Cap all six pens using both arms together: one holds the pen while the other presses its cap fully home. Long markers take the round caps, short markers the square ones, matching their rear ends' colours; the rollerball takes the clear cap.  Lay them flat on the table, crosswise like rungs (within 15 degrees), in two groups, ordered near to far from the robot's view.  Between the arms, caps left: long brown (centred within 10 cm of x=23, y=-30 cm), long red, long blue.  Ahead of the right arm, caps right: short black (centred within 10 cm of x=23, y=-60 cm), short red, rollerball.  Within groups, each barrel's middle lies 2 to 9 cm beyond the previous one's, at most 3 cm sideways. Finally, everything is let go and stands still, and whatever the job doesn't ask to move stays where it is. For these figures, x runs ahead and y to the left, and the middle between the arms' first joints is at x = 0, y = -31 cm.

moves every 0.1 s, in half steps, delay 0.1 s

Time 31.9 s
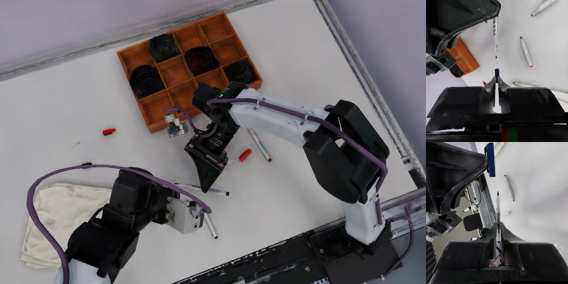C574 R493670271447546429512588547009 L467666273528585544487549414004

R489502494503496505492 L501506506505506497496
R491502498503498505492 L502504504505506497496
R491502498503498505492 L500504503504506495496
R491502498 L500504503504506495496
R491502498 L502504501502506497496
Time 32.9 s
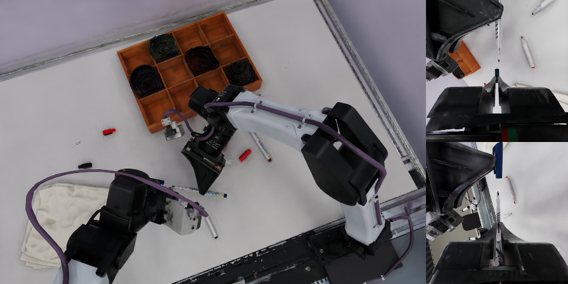C574 R491670270447546428510587548009 L467667273531583546485552416004

hold
L502500494
L505502491
L509502489
L514502488
L519500492
L521500493
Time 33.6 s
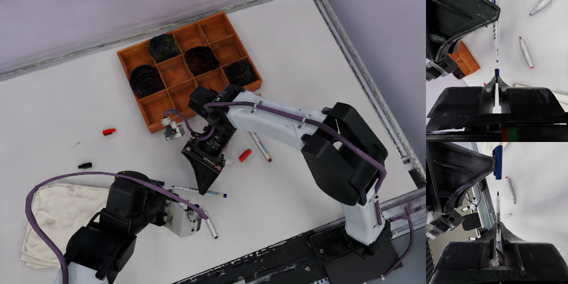C574 R491670270447545428510587548009 L468667272532583546484552416004

L517500495
L512500497500494503496
L507500498500492503496
L503500500500492503496
L499500502499492502496
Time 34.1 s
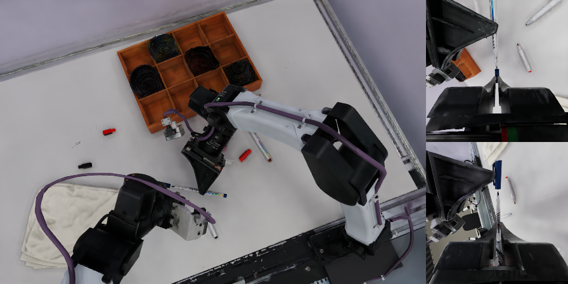C574 R491670270447545428510587548009 L471667271533583545483552416004

L499500502499492502496
L499500502499494502496
L502502501
L504502501
L507500501
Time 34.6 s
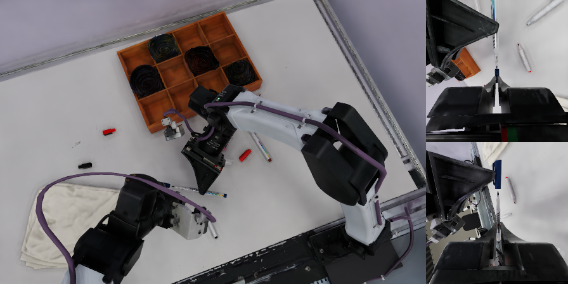C574 R491670270447545428510587548009 L471667271532583546485552416004

L507500501
L506500502
L506500502
L509500502
L512500502
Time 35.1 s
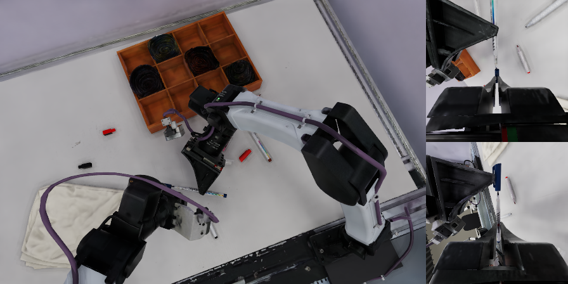C574 R491670270447545428510587548009 L472667271531583546485552416004

L514500501
L516502500
L518502499
L518502499
L524502499
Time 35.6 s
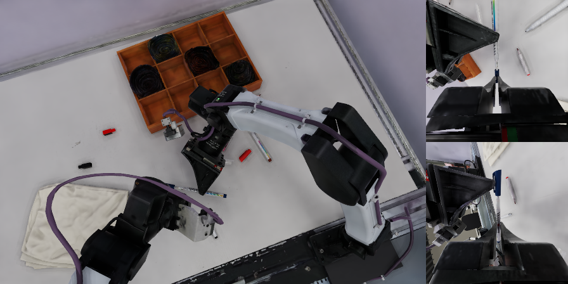C574 R491670270447545428509587548009 L474667271531583546485553416004

L530502498
L524502499
L521502499
L520502501
L517502501
